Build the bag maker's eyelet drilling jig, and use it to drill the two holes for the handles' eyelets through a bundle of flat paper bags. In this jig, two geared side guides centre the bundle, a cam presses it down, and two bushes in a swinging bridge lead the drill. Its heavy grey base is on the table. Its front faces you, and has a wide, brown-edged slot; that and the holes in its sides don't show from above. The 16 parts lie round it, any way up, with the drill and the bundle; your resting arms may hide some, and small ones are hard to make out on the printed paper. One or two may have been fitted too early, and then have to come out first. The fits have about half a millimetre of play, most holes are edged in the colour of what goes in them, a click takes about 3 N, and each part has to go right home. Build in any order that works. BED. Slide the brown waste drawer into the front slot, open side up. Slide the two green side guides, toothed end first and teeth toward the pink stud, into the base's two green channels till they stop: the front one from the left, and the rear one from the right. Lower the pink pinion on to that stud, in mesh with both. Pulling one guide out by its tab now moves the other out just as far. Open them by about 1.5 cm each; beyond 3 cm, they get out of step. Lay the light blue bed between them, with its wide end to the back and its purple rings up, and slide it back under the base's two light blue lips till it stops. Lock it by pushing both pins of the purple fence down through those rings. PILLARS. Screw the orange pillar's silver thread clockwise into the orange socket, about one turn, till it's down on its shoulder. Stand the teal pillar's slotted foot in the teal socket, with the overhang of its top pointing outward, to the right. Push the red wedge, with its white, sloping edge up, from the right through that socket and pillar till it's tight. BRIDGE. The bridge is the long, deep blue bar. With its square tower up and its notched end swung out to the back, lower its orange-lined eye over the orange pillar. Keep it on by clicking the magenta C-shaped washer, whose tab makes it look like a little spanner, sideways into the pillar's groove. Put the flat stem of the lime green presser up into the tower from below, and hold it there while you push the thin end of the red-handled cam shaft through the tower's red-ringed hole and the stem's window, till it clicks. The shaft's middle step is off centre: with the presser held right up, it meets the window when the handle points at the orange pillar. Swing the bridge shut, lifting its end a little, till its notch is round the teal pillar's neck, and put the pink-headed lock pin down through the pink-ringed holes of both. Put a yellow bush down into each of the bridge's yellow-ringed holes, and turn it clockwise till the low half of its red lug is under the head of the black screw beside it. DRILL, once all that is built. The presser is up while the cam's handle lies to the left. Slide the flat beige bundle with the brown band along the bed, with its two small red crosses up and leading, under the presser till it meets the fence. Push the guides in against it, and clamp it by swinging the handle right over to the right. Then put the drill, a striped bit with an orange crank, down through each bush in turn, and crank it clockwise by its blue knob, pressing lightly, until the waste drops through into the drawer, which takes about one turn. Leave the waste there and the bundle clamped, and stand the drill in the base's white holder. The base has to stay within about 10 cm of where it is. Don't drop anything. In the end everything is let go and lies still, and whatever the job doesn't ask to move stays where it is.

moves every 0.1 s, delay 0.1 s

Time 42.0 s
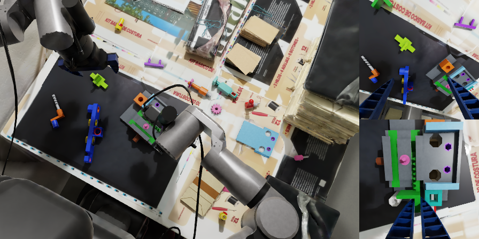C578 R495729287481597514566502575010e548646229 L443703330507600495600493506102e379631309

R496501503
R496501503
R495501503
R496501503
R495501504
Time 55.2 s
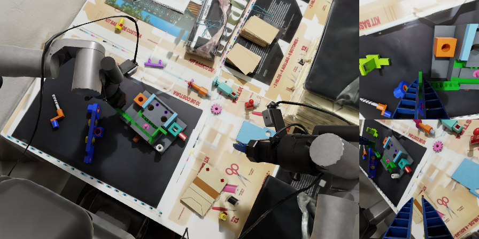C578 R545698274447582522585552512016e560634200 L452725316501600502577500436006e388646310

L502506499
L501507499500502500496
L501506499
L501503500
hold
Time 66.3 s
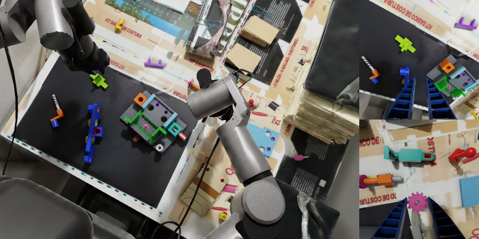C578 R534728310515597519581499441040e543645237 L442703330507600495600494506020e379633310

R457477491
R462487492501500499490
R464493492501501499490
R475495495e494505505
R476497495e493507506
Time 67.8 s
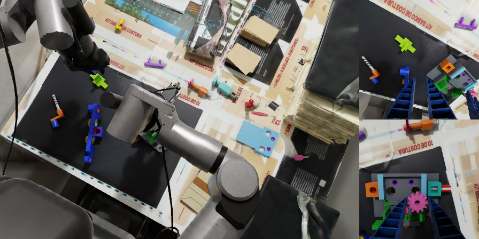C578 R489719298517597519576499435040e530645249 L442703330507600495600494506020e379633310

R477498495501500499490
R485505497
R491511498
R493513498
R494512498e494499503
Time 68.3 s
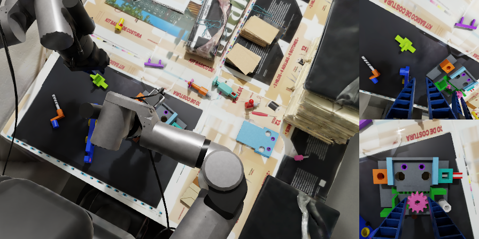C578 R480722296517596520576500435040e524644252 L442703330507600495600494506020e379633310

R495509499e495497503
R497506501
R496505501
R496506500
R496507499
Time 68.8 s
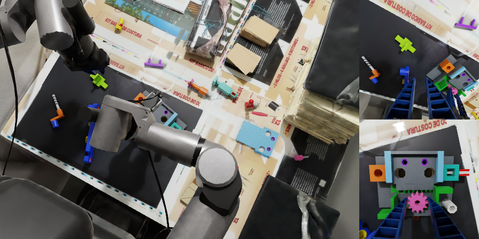C578 R477726295517597520576500435040e523645253 L442703330507600495600494506020e379633310

R497505499
R498502500
hold
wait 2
R499502502501501500490
R498504503
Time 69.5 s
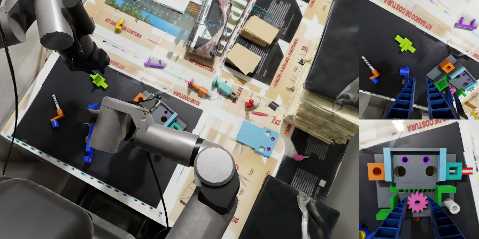C578 R477728295517596520575500434040e522646253 L442703330507600495600494506020e379633310

R499504501
R499503500
R500503500
R500504500
R500502500
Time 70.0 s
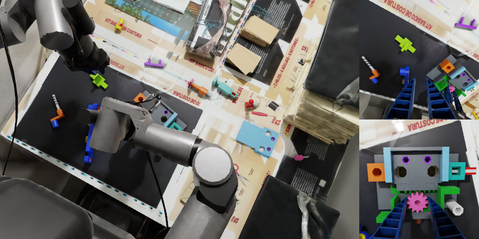C578 R476729295517596520575500434040e521647254 L442703330507600495600494506020e379633310

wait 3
R500502500
R500504500
R500505500
R500505500
R500503500
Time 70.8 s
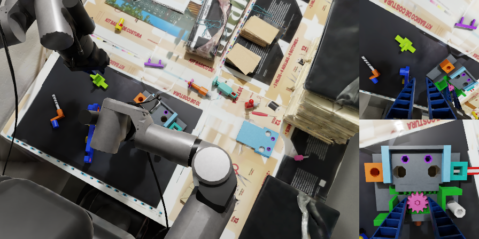C578 R476731295518596520575500434040e521647254 L442703330507600495600494506020e379633310

hold
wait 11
R500502500501500500514
R500502500501500500506
hold
hold
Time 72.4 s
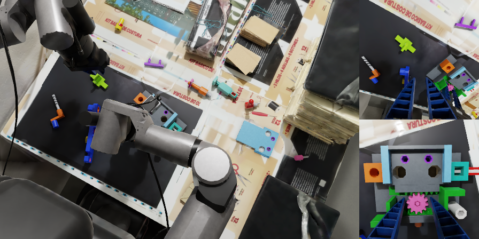C578 R476732296518596521575501434047e521648253 L442703330507600495600494506020e379633310

hold
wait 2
R499491498
R497482497
R495477499501493501460
R494478499501486501460
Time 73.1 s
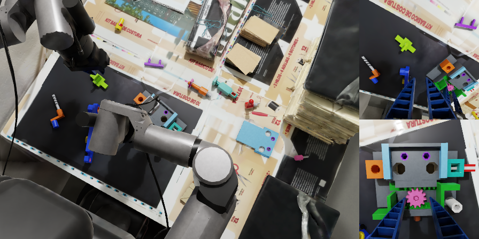C578 R475728294517596520576500435039e522646253 L442703330507600495600494506020e379633310

R495485500502482501469
R494491501503481501489
R496495501503481501500
R497497501502481500500
R498498501503482500500
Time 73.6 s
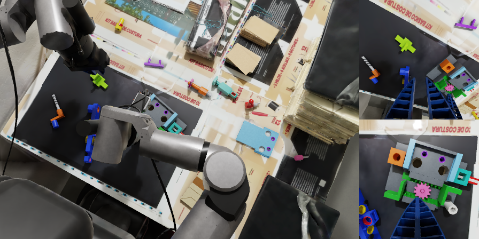C578 R472723294507596527593504463000e527642251 L442703330507600495600494506020e379633310

R497498500503482500500
R497499499503481500500
R498500500504482499500
R498501500504482499500
R497502500504482499500
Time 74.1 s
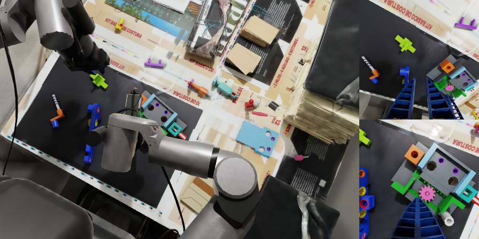C578 R470722294497594534600504496000e532641248 L442703330507600495600494506020e379633310

R498502501505482499500
R497503500505482499500
R497510503504485498500
R497515505503490498500
R497516506502493499500e500514498
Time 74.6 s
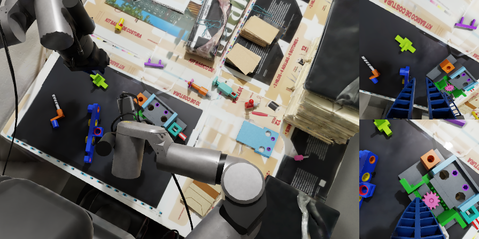C578 R468725295488591539597501526000e535641245 L442703330507600495600494506020e379633310

R498509503501496500500e501511497
R497503503
R494498506
R493498507
R493498507
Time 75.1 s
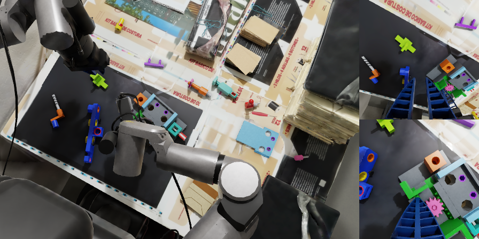C578 R467729297487591539595501530000e534645246 L442703330507600495600494506020e379633310

R495498506
R495497506
R495497506
R496498506
R497498505
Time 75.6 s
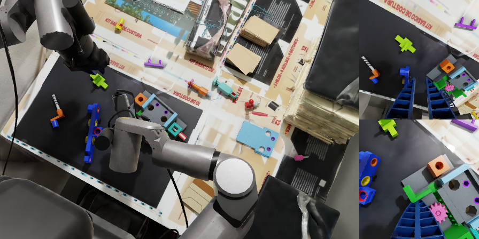C578 R465729299487591539595501530000e532645247 L442703330507600495600494506020e379633310

R497498504
R498497503
R499497503
R500497503
R500498502
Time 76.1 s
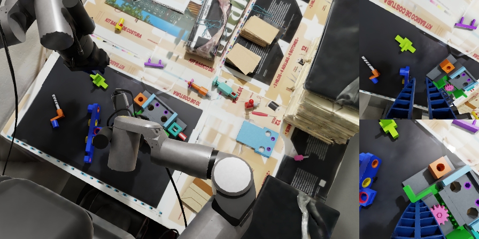C578 R464728300487591539595501531000e531645248 L442703330507600495600494506020e379633310

R499498502
R500498502
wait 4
R506489493499498498500 L495496506
R513477485497497496500 L490492511
R512477488498497497500 L491492511
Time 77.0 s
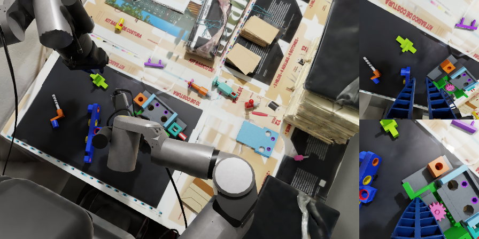C578 R465726298488592538595499532000e531643248 L441702332506600495600494506020e378633309

R512487495495495495500 L489489516
R514495496490492491500 L483485522
R510496502494494493500 L486487518
R508498502494495494500 L487488517
R511501498491493493500 L484485521
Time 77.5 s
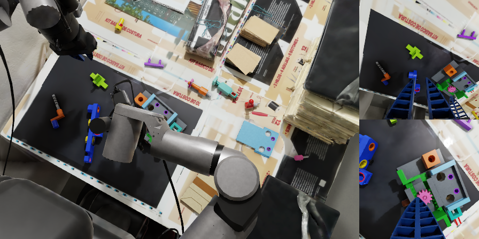C578 R471721295494596526590494542000e531636249 L434696340506600495600494506020e377630309

R510500501493494493500 L484485522
R511501501492494494500 L484485521e505488499
R512502499490492493500 L482484523499500500500e508487500
R511502501492494494500 L483485523
R511503500490492494500 L493493511
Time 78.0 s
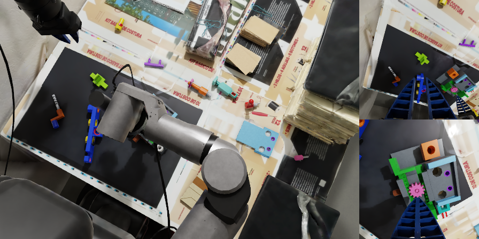C578 R477721294503599511583491555000e525634253 L425689352506600495600494506020e378626309

R515504500487490492500 L500499502
R517505501486491492500
R516506500486491493500
R514510499489493495500 Le501493499
R510513498493496496500 Le501491499
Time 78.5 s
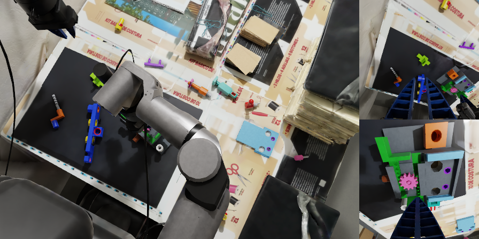C578 R484723294515598490571497571000e515636257 L424688353507600494600494506020e379625309

R507513496495498497500 L498499501
R506512496496498498500
R505510497496498499500
R504508497497499499500
R504505495
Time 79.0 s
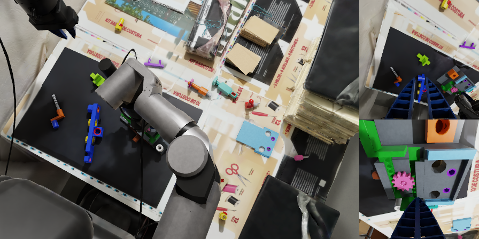C578 R487727294519597484567500574000e511639259 L424688353506600494600494506020e380624308

R505503494
R507502494
R505502495e504494499 Le501493499
R504502496e503494500 Le501492498
R504501499
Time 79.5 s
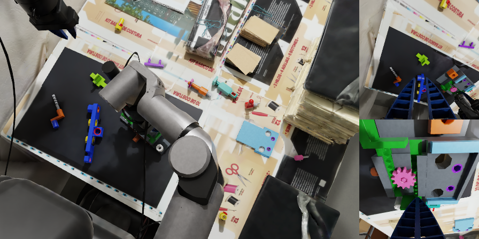C578 R489728291519597482567501574000e513638258 L424688353507600494600494506020e380622308

R502501499
hold
hold
hold
hold
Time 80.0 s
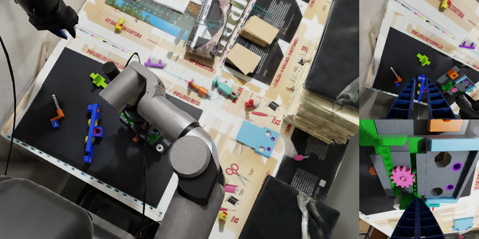C578 R489728291519597482567500574000e513638258 L424688353506600494600494506020e380622308

hold
hold
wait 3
R497482506501503500500
R494464511501506499500
R503464511504512498540
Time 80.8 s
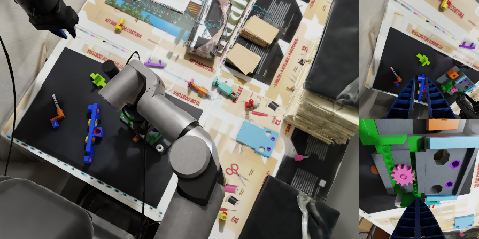C578 R489724292519596482569500572000e513636258 L424688353506600494600494506020e380621308

R512476505505516497540
R520485500504518496540
R519487500504518497540
R519490499504518497540
R520492499504518497536e511487494
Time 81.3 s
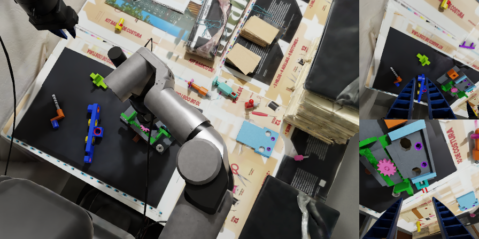C578 R496714294519597483587491548065e517629257 L424688353506600494600494506020e380621308

R519494499504518497520e510488494
R522495500505519495508
R520497499504518496500
R520498499504518497500
R521499499504519497500
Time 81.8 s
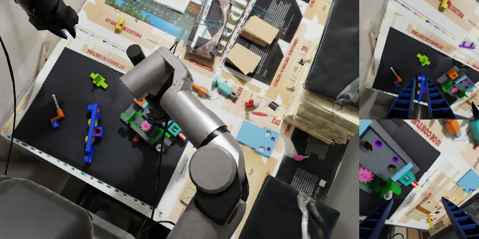C578 R506712293520597484597482515093e523625253 L424688353506600494600494506020e380621308

R521501498504519497500
R520502498504518497500
R520501498504518497500
R520501498504518497500
R520501498504518497500
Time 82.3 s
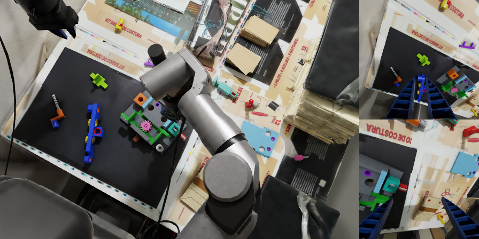C578 R516711293520597485595477480093e529624250 L424688353506600494600494506020e380621308

R520501497504519497500
R521501498504519497500
R521501498504518497500
R521501498504519497500
R521501498504519497500
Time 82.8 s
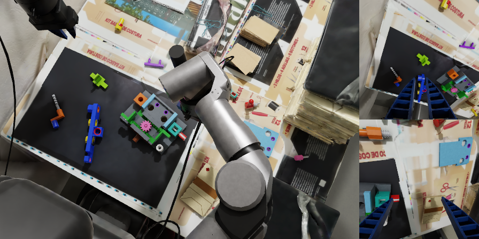C578 R526711292521597486581475447093e534623246 L424688353506600494600494506020e380621308

R521501498504519497500
R521501498505518497500
R521501498505518497500
R521501498504519497500
R520501498504519497500
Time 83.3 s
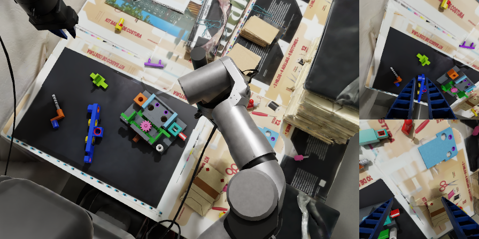C578 R536711291521597487557477421093e538623242 L424688353506600494600494506020e380621308

R521501498504519497500
R521501498504518498500
R521502498505519498500e509507492
R521502498505519497500e509507492
R519504498504519498500
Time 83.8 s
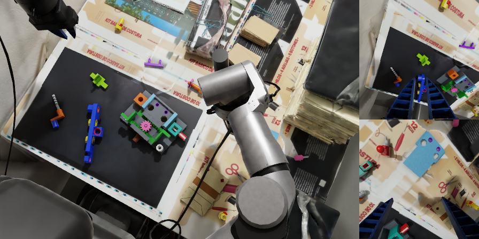C578 R547712290522597488525482405093e541623239 L424688353506600494600494506020e380621308

R519504498504518498500
R520506498505519498500
R521508498505519497500
R521511497504519497500
R521514497504518498500
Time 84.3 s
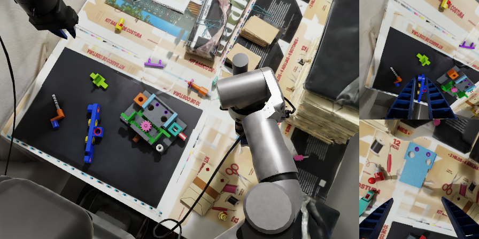C578 R556714290522597489491490401093e544626236 L424688353506600494600494506020e380621308

R521518497504518498500
R520519497504517498500
R513514498502511498500
R508513498501507499500
R505514499501505500500
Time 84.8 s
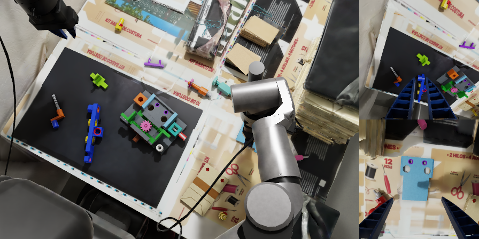C578 R565721289523597489465498406093e545630235 L424688353506600494600494506020e380621308

R506514497501504500500
R504511498500503499500
R504509498500503499500
R503508499e501510499
R503508498500502500500e501510498
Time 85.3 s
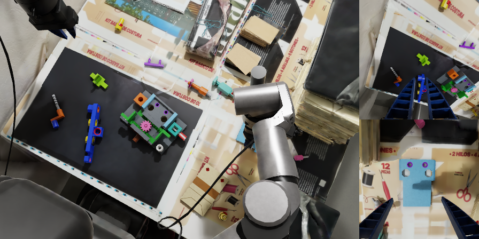C578 R568726289523597489459500409093e545633236 L424688353506600494600494506020e380621308

R500508499501503501500
R501507500
R501505500
R500502500
hold
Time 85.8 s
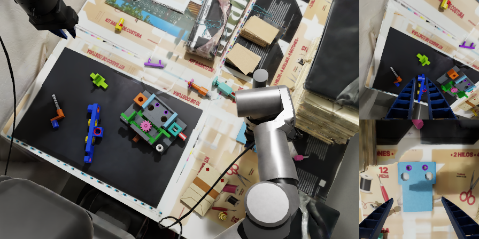C578 R569729288523597489456500410093e546636235 L424688353506600494600494506020e380621308

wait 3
R501511499500501500500
R503518498
R504520496
R504513497
R503511497
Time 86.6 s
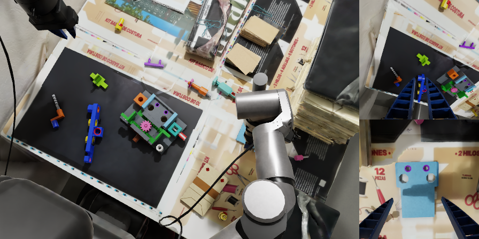C578 R570734288523597489456500410093e545639236 L424688353506600494600494506020e380621308

R503510498
R503510497
R502509498
R502508498
R502507498
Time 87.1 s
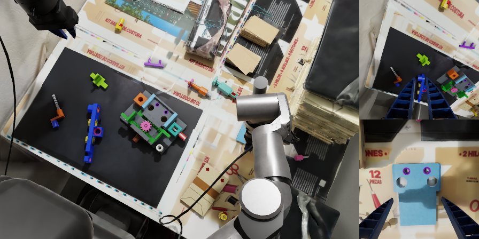C578 R571739287523597489456500410093e544641236 L424688353506600494600494506020e380621308

R502506498
R502506499
R501504499500500500470
R501502499500500500470
R500501499500500500481
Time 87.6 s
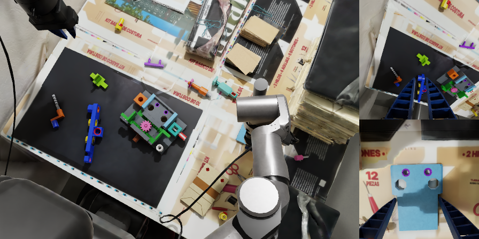C578 R571741287523597489456500410079e544643236 L424688353506600494600494506020e380621308

R501501499500500500488
R501501499500500500488
R501501499500500500488
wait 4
R500492499
R501483499
R492467501500497500490
R483457503501494501490
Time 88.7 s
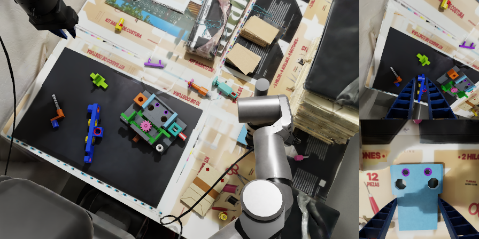C578 R571738286523597489457500410077e545640235 L424688353506600494600494506020e380621308

R469457505501489501490
R461461505501486502490
R458473505501485502490
R462482504501486501490
R465488502500487501490e501497498
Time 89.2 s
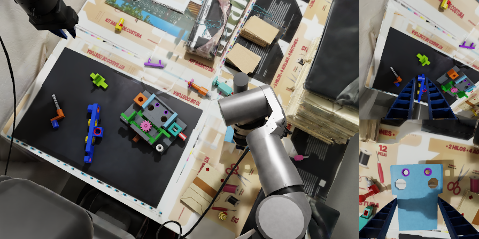C578 R555722286522597494475499403077e549629230 L424688353506600494600494506020e380621308

R465490503501487501490e500500499
R463494503501488501490
R464496501500488501490
R464496503501487501490
R463496503501486501490
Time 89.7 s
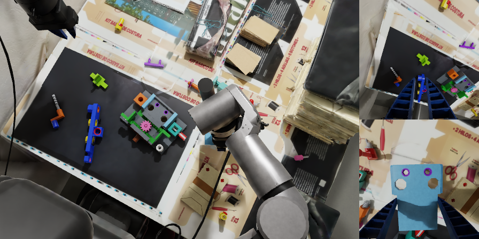C578 R538720287521598498497499400077e548628231 L424688353506600494600494506020e380621308

R463497503501487501490
R463496504502487500490
R463496504502487500490
R463496503501487500490
R464496503501487500490e490505513
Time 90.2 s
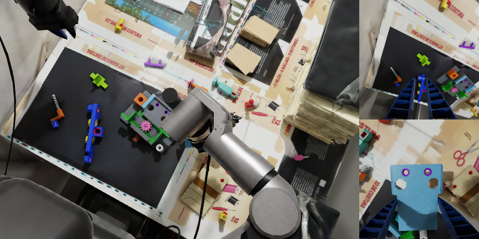C578 R521720287519598504519500402077e545628235 L424688353506600494600494506020e380621308

R462496503501486499490e489507514
R463498502501487500490
R463499501501487500490
R464497502501487499490
R464496502501488499490
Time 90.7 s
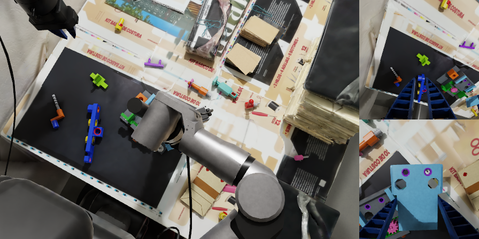C578 R503720287518598509541501409077e539630242 L424688353506600494600494506020e380621308

R465497503502488499490
R463497503502487499490
R464497502501487499490
R465498502501487498490
R466499502502487498490
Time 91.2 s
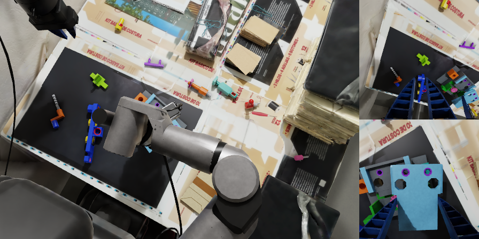C578 R485720288517598514560501420077e530631250 L424688353506600494600494506020e380621308

R469499502501488498490e479507512
R480499501501492499490e486506508
R485505502501496500490
R490510501501497499490
R491511499500497499490
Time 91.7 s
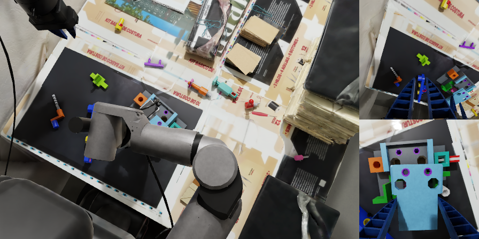C578 R474721289517597518571501429077e522634254 L424688353506600494600494506020e380621308

R494509500
R495507501500498500490
R495506501
R495507500500498500490
R494507500
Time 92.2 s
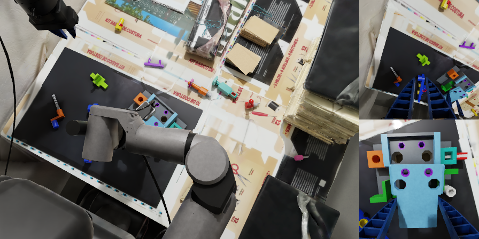C578 R472725289517597519573500432077e520636256 L424688353506600494600494506020e380621308

R493508500500498500490
R494506500
R498501501
hold
hold
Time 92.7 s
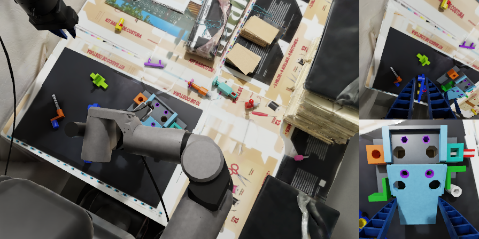C578 R470727288517597519574500433077e518638256 L424688353506600494600494506020e380621308

hold
R500499501499500502490
R500500501496500504490
R501500501495500506490
R501500502495500506490
R501500501495501505490
R500501502495501505490
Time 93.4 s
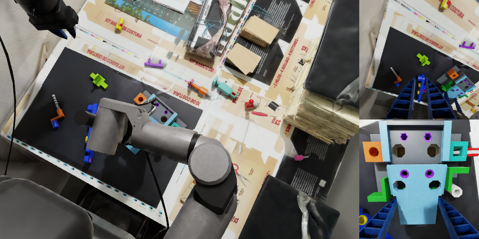C578 R470728288510599512575501434077e521638255 L424688353506600494600494506020e380621308

R500501502495500506490
R501500502495500506490
R501500502495501506490
R500501502495501506490
R501500503498501503490
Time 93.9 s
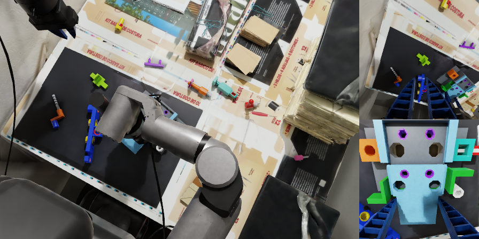C578 R470728289500600503575501434077e523640253 L424688353506600494600494506020e380621308

R503500503
R503500503
R504500504
R507500508
R510500512
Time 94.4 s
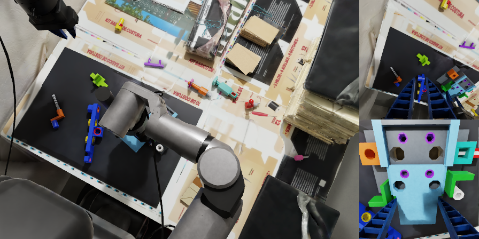C578 R471728290499600501575502434077e524641253 L424688353506600494600494506020e380621308

R512500513
R511500512
R510500511
R509500510
R506500507
